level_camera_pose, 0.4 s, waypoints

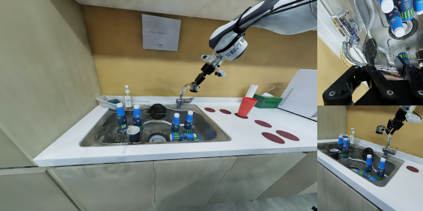R 272 144 670, -45 88 16, -27 3 -96, 45. Camera 379, 2 43 90, 100 -5 0
R568536418455588516473503404045

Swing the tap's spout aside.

R548537413462588527442500419045
